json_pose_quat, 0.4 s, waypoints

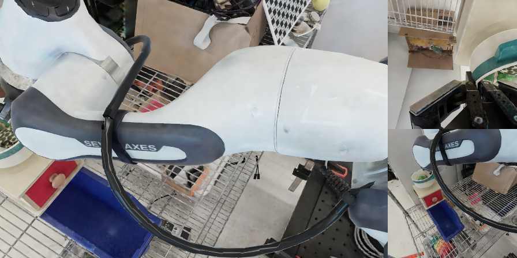R 891 256 316, 53 13 -84, -25 97 -1, 6. Camera 393 402 847, 29 -45 -84, -84 -54 0
{"arm": {"position": [0.891, 0.256, 0.316], "rotation": [0.281, -0.121, 0.951, 0.031], "gripper": 0.006}}

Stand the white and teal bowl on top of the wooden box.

{"arm": {"position": [0.890, 0.256, 0.299], "rotation": [0.280, -0.121, 0.952, 0.031], "gripper": 0.000}}
